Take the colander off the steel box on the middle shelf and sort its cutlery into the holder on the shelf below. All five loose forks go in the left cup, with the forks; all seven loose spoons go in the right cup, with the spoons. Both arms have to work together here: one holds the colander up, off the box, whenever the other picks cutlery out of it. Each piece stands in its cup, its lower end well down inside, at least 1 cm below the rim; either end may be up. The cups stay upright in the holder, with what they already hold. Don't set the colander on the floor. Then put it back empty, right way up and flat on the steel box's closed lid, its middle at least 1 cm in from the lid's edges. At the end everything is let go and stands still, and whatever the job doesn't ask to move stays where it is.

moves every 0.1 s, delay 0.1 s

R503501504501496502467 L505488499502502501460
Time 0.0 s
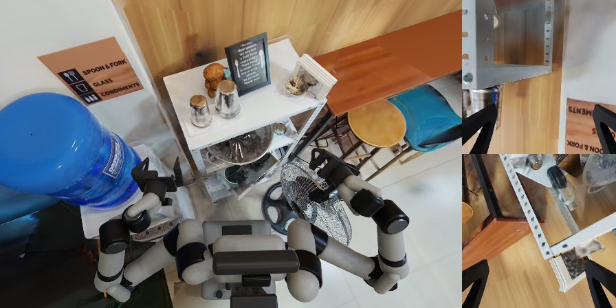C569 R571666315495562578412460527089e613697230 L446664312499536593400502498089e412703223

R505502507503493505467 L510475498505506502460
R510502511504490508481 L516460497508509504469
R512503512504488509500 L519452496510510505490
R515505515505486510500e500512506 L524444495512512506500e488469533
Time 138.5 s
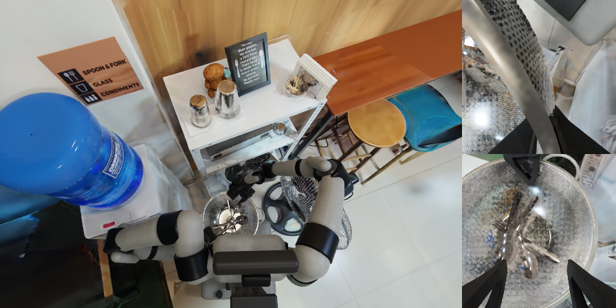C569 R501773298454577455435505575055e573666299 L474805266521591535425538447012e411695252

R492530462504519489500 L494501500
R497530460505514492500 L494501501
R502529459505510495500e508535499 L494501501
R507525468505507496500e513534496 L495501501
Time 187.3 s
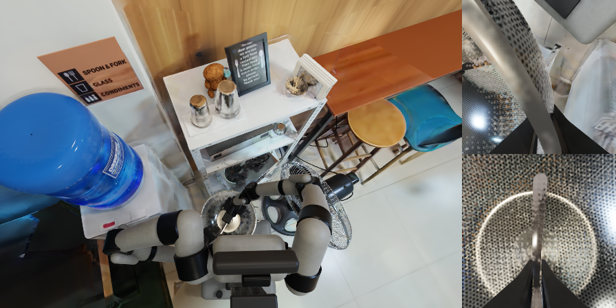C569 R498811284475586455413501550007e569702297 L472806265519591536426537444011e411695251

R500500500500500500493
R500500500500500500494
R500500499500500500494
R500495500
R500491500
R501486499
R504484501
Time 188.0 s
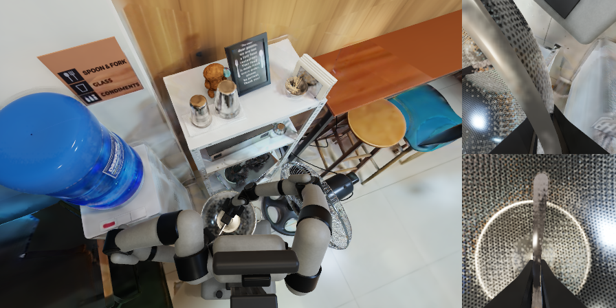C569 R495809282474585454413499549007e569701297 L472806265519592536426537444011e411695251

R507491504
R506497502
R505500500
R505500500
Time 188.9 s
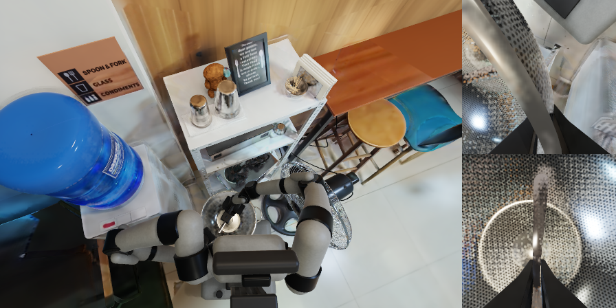C569 R496805284473585455413499550007e570698297 L472806265519592536426537444011e411695251

hold
hold
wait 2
R501488502502500499494
R502475505503500499494
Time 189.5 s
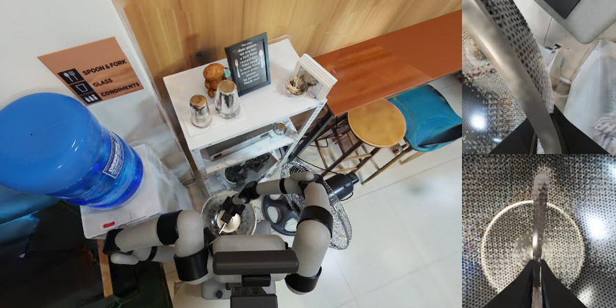C569 R496805284474586455413500550007e571696298 L472806265519591536426537444011e411695251

R506463513508500499494
R511460519512500497494
R517455527518499496494
R519452535523497496494
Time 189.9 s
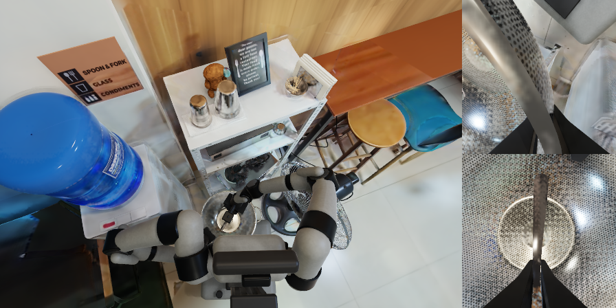C569 R500788288478592468413496549007e576680298 L472806265519591536426537444011e411695251

R523455540526496496494
R525460543528497496494
R527467541529498497494
R526472540529498498494
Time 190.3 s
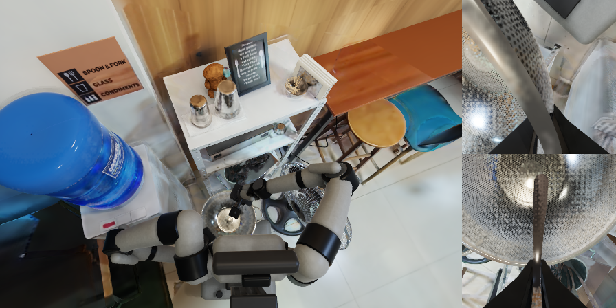C569 R509774302484599499410486542007e579662295 L472806265519591536426537444011e411695251

R527479540528498499494
R527483540528498500494e513492487
R527490538527498501494e514504491
R526496534525499502494
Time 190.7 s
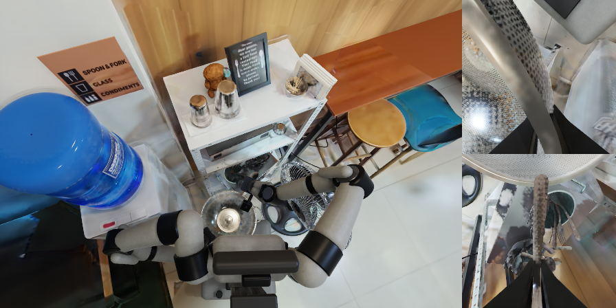C569 R521766319485591538409472531007e582654290 L472806265519591536426537444011e411695251

R522504527521499502494
R519506526518499502494
R512507520514498502494e512525499
R509507516512498502494e513526497
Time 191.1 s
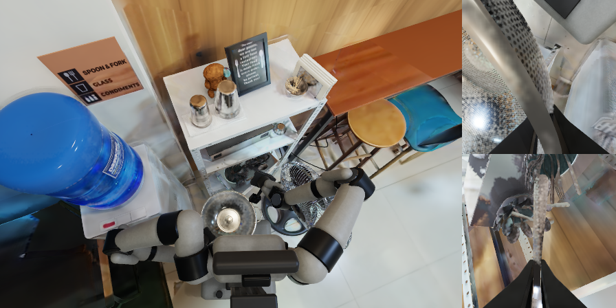C569 R530766331482576563410462521007e585659290 L472806265519591536426537444011e411695251

R508507508506501501494
R502502505
R495499502
R495498503
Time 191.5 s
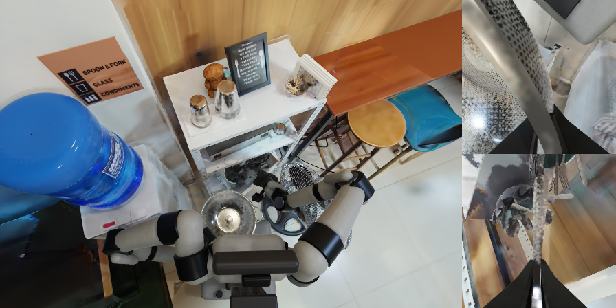C569 R533768333483571568410460519007e588664289 L472806265519591536426537444011e411695251

R495498503
R495498502
R496499501
R498500500
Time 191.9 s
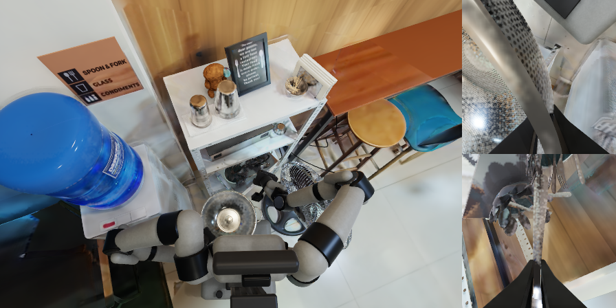C569 R533768334482571568410460518006e588664289 L472806265519591536426537444011e411695251

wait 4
R495500498497497501494
R490499497494494502494
R488497496491492503494
R490495497490491504494e512490488
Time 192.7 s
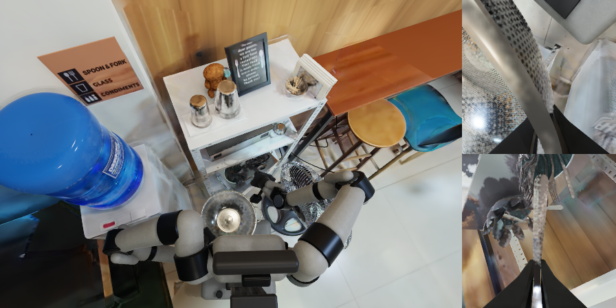C569 R528769331475575562410458514006e589664289 L472806265519591536426537444011e411695251

R488496494488489505494e513492487
R488499489486487505494
R487501484483486505494
R488499488483486505494
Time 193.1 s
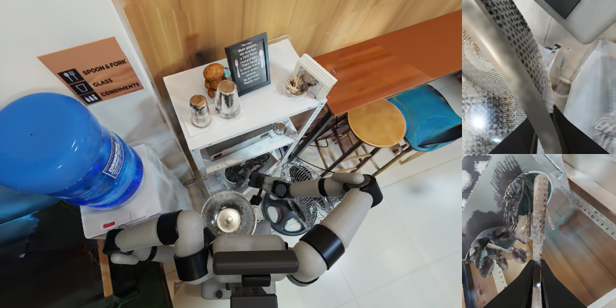C569 R521769325459583538412454506006e592661286 L472806265519591536426537444011e411695251

R487498488482487505494
R488502483480488505494e495506508
R484503479478489505494e492511512
R485506477476492503494
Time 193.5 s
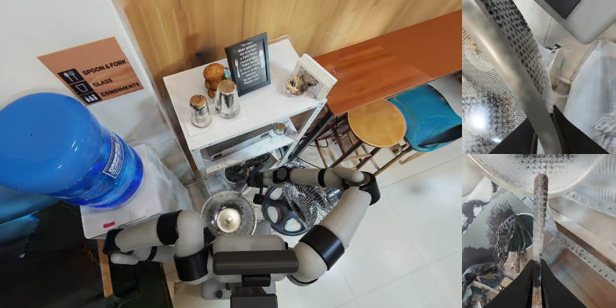C569 R517768320450586507414449502006e589660288 L472806265519591536426537444011e411695251

R484509473474494501494
R482509474474496499494
R479514469475500497494
R475518464475503495494
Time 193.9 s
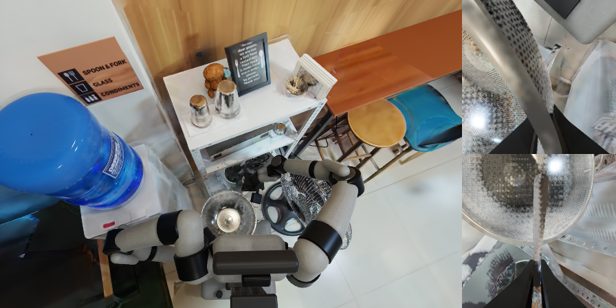C569 R511771309450582473413453515006e583667294 L472806265519591536426537444011e411695251

R469524459478507491494
R466529459481510488494
R469536461486511488494
R473544462490512488494
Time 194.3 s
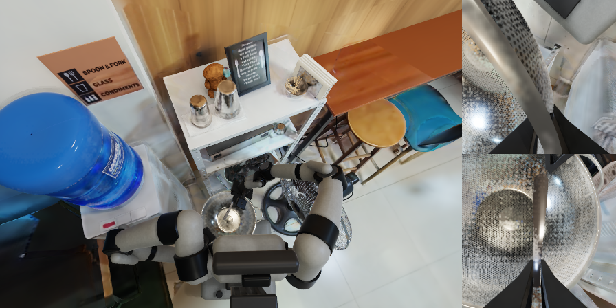C569 R498783295457579457412474540006e576680299 L472806265519591536426537444011e411695251

R484545473495509490494
R491543483499506494494
R499540495500503496494e493532495
R502535496e494529494
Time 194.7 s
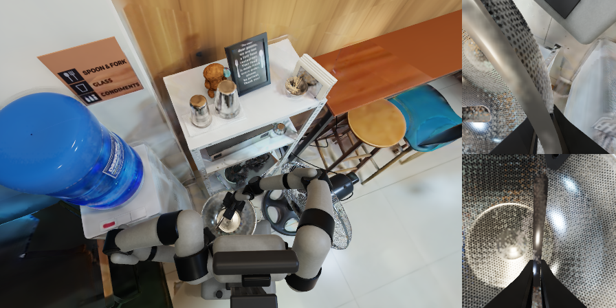C569 R494799288460582459415484550006e571691299 L472806265519591536426537444011e411695251

R499525496
R497517497
R497510499
R500508501
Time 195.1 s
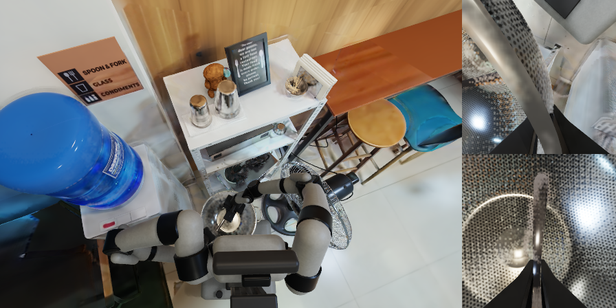C569 R494808286461582458414485549006e569700297 L472806265519591536426537444011e411695251

R502504503501501499514
R503503504501501499514
R502502503501500499511
R501501502
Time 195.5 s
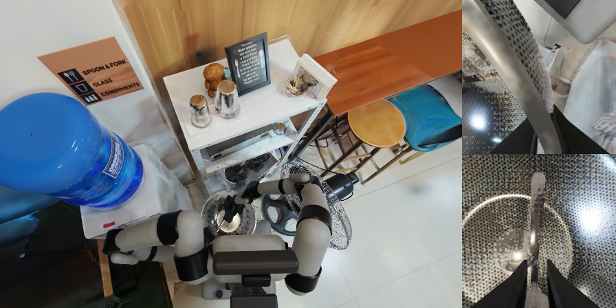C569 R494810286461582458414485549018e568701297 L472806265519591536426537444011e411695251

R502500502
R502500502
hold
R501492500
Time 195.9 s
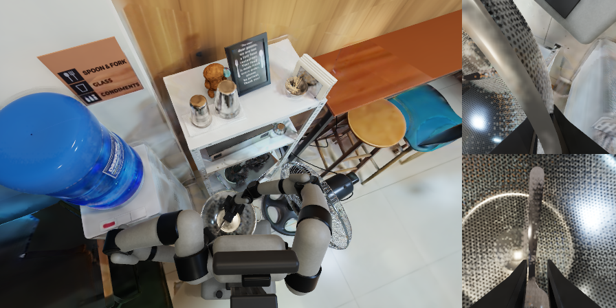C569 R494810286461582458414485549018e568701297 L472806265519591536426537444011e411695251

R501483500
R499470500
R504465502
R510468501505500503500
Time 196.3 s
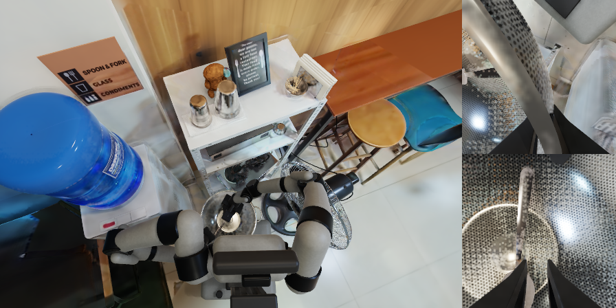C569 R492801287460582458415483549018e570695298 L472806265519591536426537444011e411695251

R513472500510499508500
R521477499516499511500
R524477502519501513500
R526475502519504512500
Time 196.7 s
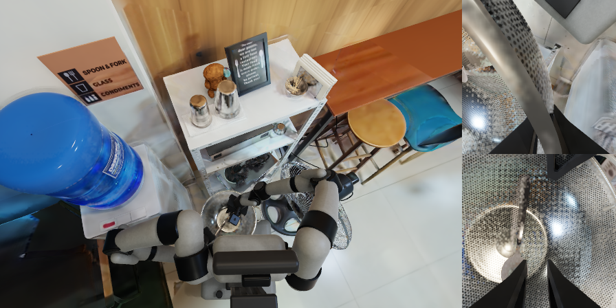C569 R496790286449581471418464544018e579684296 L472806265519591536426537444011e411695251

R528474503520507510500
R530472503519511508500e539479469
R532472504518514506500e541483463
R535475504515519504500
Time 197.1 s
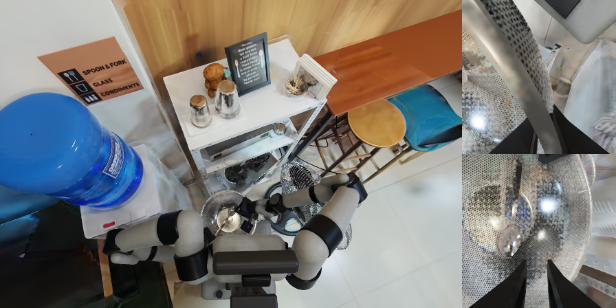C569 R507779288436577501429440538018e592675288 L472806265519591536426537444011e411695251

R534477499512520502500
R531477502511521500500
R529477503509522499500e525495459
R528479503507523499500e524499458
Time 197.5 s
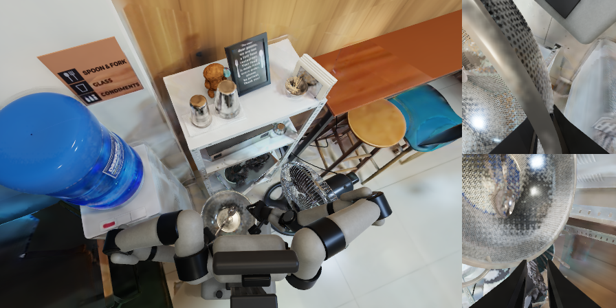C569 R520770290439572533443431544018e603670275 L472806265519591536426537444011e411695251

R531485499504525498500
R526487500503521497500
R520487499502518498500
R516490499501515499500e508504480
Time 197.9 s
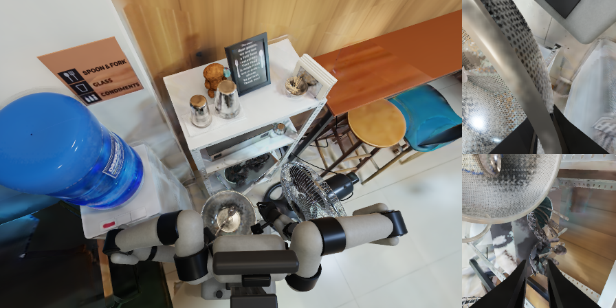C569 R531762293455569556455428553018e609669264 L472806265519591536426537444011e411695251

R513493498500513499500e508506480
R509498498499508499500
R503501496
hold
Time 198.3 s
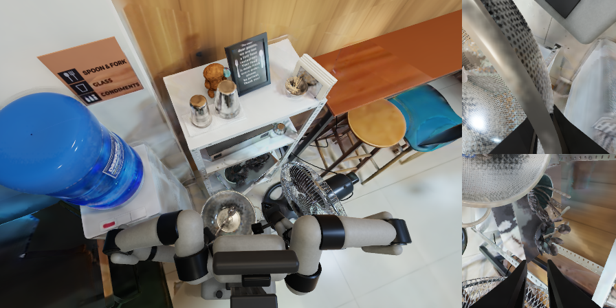C569 R535760293464569562462428558018e612671258 L472806265519591536426537444011e411695251

hold
hold
hold
hold
hold
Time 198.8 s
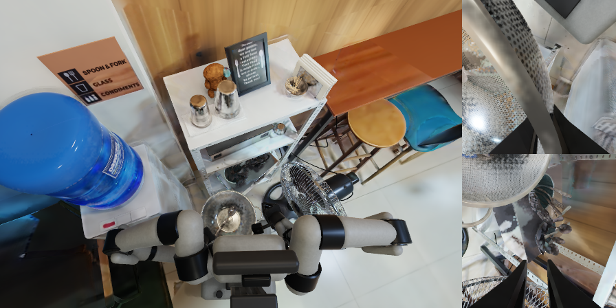C569 R535760293464570562463428559018e612671258 L472806265519591536426537444011e411695251

R499500501e500501500
R499501504501500500500e501504499
R498501507503499500500e501508499
R498503508504500500500e502513498
R499505509505500500500e503517497
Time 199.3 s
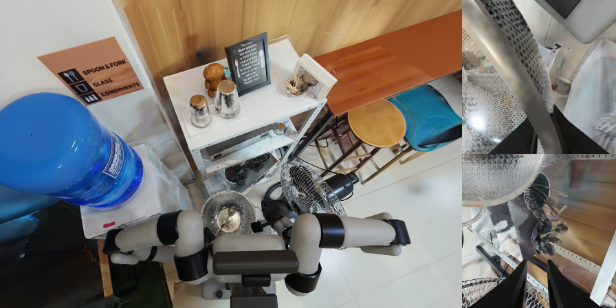C569 R534760295464567564463426556018e612673258 L472806265519591536426537444011e411695251

R500507509505501499500e503520495
R502509509505501498500e503523493
R503511508506502498500e503524491
R506513506506502497500e502526488
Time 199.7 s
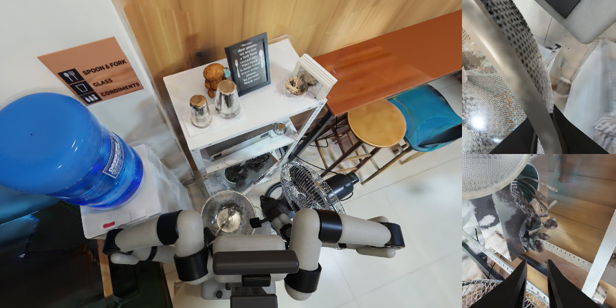C569 R534762302465560571462421548018e613681256 L472806265519591536426537444011e411695251

R508515502506502495500e502525486
R510515499506502494500e501524484
R510516495506501494500e501523482
R511515492506501494500e500521480
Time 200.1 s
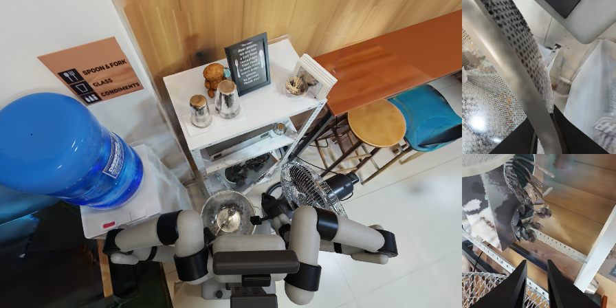C569 R537766305470553579457418538018e614691250 L472806265519591536426537444011e411695251

R510516487505501493500e500520479
R508514484505501493500e499518479
R506512482504500493500e498515480
R504510482504499494500e499512481
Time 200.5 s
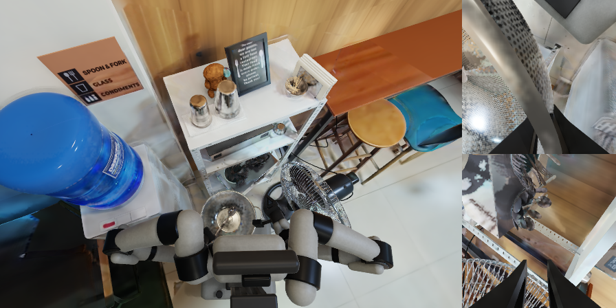C569 R541770303476546585449419530018e614699242 L472806265519591536426537444011e411695251

R503507482504499495500e498510482
R502506482503499495500e498508484
R501505485502499496500e498506487
R500503489502500497500e499504491
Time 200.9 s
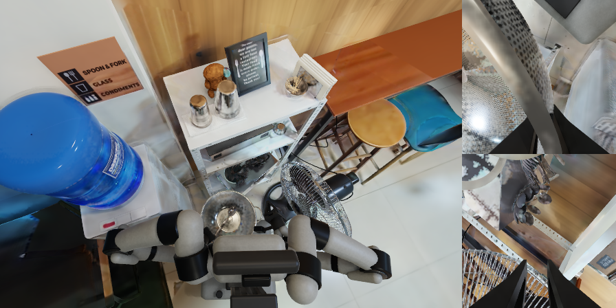C569 R543772297477542588442422523018e614703236 L472806265519591536426537444011e411695251

R500501493e499503495
R501501497e500501497
R500503497
hold
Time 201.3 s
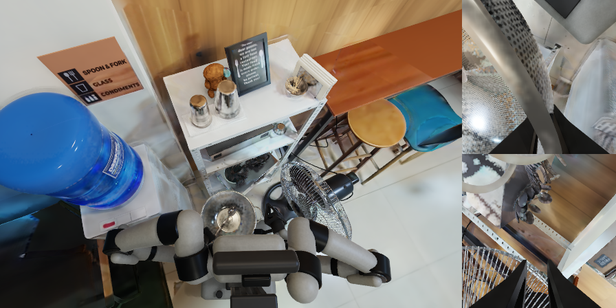C569 R543773295478541588441422522018e614704234 L472806265519591536426537444011e411695251

hold
hold
R498502509502501502500
R496503517503502505500
R494505526504503508500
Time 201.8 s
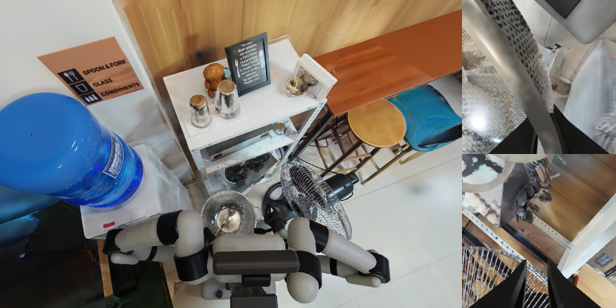C569 R543773296479540589442421522018e613705233 L472806265519591536426537444011e411695251

R493505532505504508500
R492505541506507510500
R490506544506509512500e477536505
R489507548504512513500e471539508
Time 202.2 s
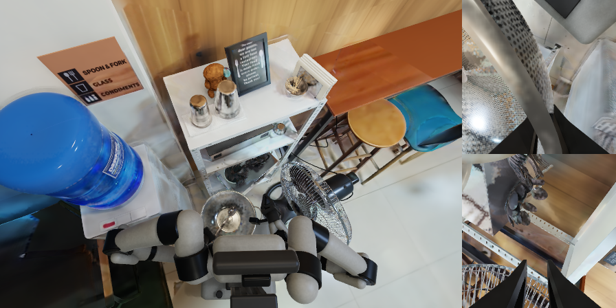C569 R539778311482532593456413522018e605718231 L472806265519591536426537444011e411695251

R488506553503514513500
R488507551500516514500
R490509548497517513500
R489509542494516513500
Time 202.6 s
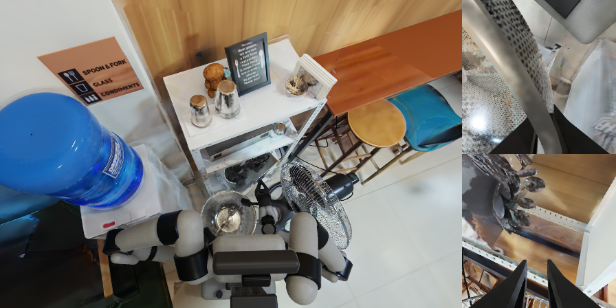C569 R535781327495531595474408529018e593731233 L472806265519591536426537444011e411695251

R491509540493516513500
R494508536492515513500
R495508534491515513500
R495508531490514513500
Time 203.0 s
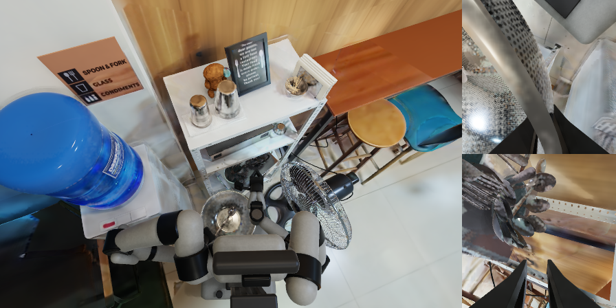C569 R532786341509543590497410543018e578741238 L472806265519591536426537444011e411695251

R496509529490513514500
R497508528490512515500
R498509526490512515500
R498508525491510516500
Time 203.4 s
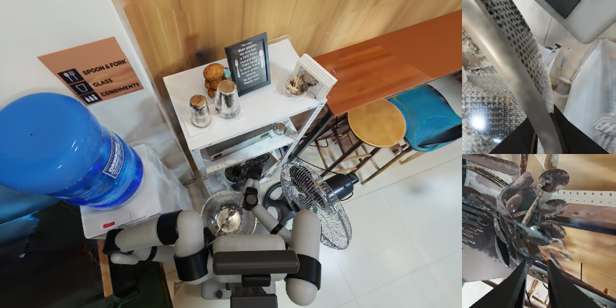C569 R531791352515559579522420556018e567745245 L472806265519591536426537444011e411695251

R498508524491509517500
R499509523492507518500
R498509523493506520500
R501509522495505520500
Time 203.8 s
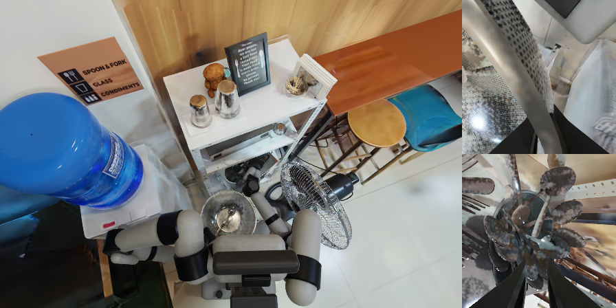C569 R532796361509573568546436562018e560746251 L472806265519591536426537444011e411695251

R500508522496504520500
R500508520498503520500
R500507519500502519500
R500505516500502516500
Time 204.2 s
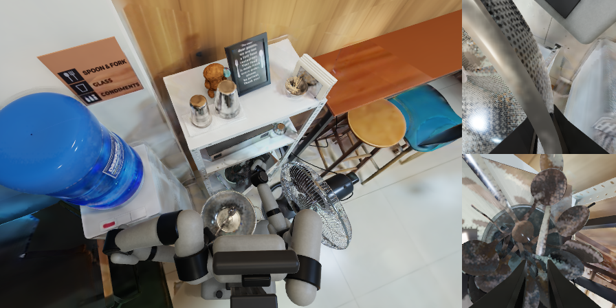C569 R534800369492576564565455561018e556746255 L472806265519591536426537444011e411695251

R500505513500501514500
R498501512502500511500
R499500510502501509500
R497500506501500506500
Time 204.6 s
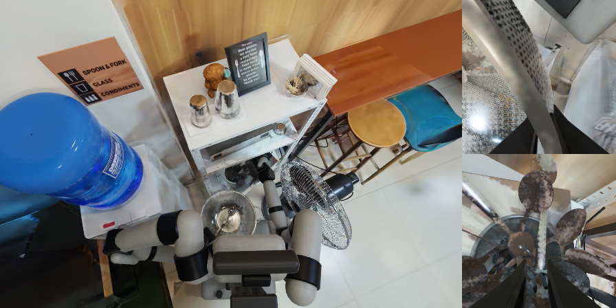C569 R535803373481574564573467560018e554746257 L472806265519591536426537444011e411695251

R497498505
R497497504
R498497503
R497497503
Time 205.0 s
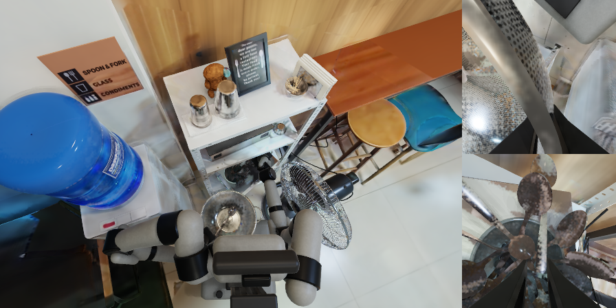C569 R535804373479574564573469560018e554746257 L472806265519591536426537444011e411695251

R497497503
R498498503
R499499501
hold
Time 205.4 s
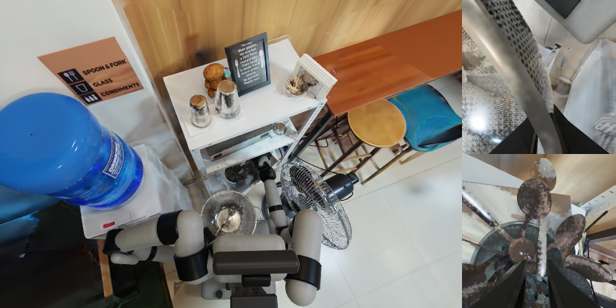C569 R534803374478573564574469560018e554746258 L472806265519591536426537444011e411695251

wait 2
R500504505
R498508510
R497511515501500499500
R497510519
